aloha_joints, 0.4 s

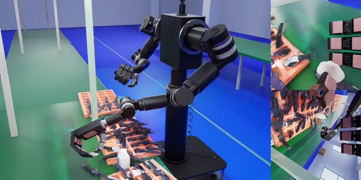R joints 115 -66 -128 -71 -8 -68 29, 356 -114 300, -29 94 -18, 84 34 42, 66, tips -27 91 161, -18 158 184, -22 182 160, -20 202 133. L joints 35 86 118 31 148 18 55, 733 419 117, 5 -27 -96, -88 -46 9, 30, tips -22 -99 157, -33 -128 147, -40 -148 123, -39 -166 96. Camera 940 1680 945, -32 -88 -34, -94 34 0
[0.606, 1.501, 2.059, 0.545, 2.586, 0.320, 0.957, 0.25, -0.022, -0.099, 0.157, -0.033, -0.128, 0.147, -0.040, -0.148, 0.123, -0.039, -0.166, 0.096, 2.008, -1.155, -2.241, -1.237, -0.136, -1.185, 0.513, 0.57, -0.027, 0.091, 0.161, -0.018, 0.158, 0.184, -0.022, 0.182, 0.160, -0.020, 0.202, 0.133]

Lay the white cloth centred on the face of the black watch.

[0.597, 1.492, 2.083, 0.498, 2.517, 0.284, 1.002, 0.24, -0.022, -0.099, 0.157, -0.033, -0.128, 0.147, -0.040, -0.148, 0.122, -0.039, -0.165, 0.095, 2.008, -1.155, -2.241, -1.237, -0.136, -1.185, 0.513, 0.56, -0.027, 0.091, 0.161, -0.017, 0.159, 0.185, -0.021, 0.183, 0.161, -0.020, 0.202, 0.133]
